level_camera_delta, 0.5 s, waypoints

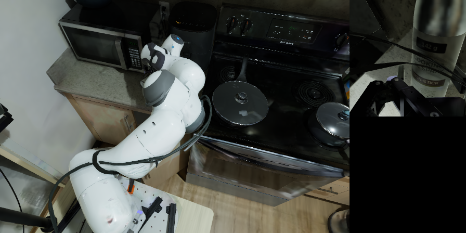R -153 867 828, -48 87 8, 64 41 -65, 68. Camera 892, 0 83 55, 100 0 0

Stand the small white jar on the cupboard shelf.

R500500501500500500455
